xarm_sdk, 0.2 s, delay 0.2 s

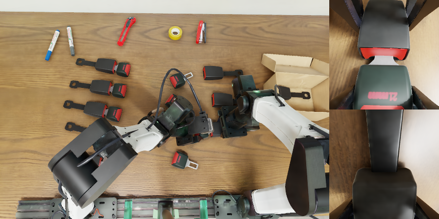R 254 -201 23, -4 18 -98, -99 -11 2, 49. L 246 -120 17, 7 -72 -69, -100 -9 0, 51. Camera 60 28 788, 33 -4 -94, -2 -100 3
right.set_servo_cartesian([254.0, -200.7, 23.1, 178.8, 10.4, -83.9])
right.set_gripper_position(444)
left.set_servo_cartesian([246.3, -119.9, 17.1, 179.9, -46.6, -84.6])
left.set_gripper_position(456)

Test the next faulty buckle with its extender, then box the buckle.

right.set_servo_cartesian([252.4, -207.4, 20.9, 178.3, 8.3, -84.2])
right.set_gripper_position(54)
left.set_servo_cartesian([240.0, -81.9, 15.7, 179.5, -43.7, -84.0])
left.set_gripper_position(81)
